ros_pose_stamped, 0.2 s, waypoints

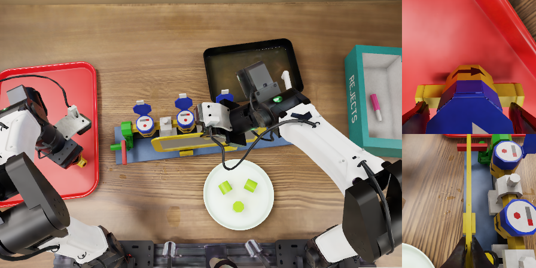R 273 24 148, -7 74 -67, 99 11 1, 4. L 255 383 50, -1 0 -100, -56 -83 1, 64. Camera 24 35 906, 31 0 -95, -1 -100 0
right_pose: {position: {x: 0.2726, y: 0.0239, z: 0.1481}, orientation: {x: -0.609, y: -0.680, z: -0.276, w: 0.301}}
right_gripper: {position: 0.0041}
left_pose: {position: {x: 0.2550, y: 0.3830, z: 0.0500}, orientation: {x: 0.956, y: -0.292, z: -0.003, w: 0.002}}
left_gripper: {position: 0.0640}

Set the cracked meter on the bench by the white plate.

right_pose: {position: {x: 0.2716, y: 0.0231, z: 0.1381}, orientation: {x: -0.608, y: -0.679, z: -0.278, w: 0.304}}
right_gripper: {position: 0.0000}
left_pose: {position: {x: 0.2555, y: 0.3828, z: 0.0507}, orientation: {x: 0.956, y: -0.294, z: -0.004, w: 0.002}}
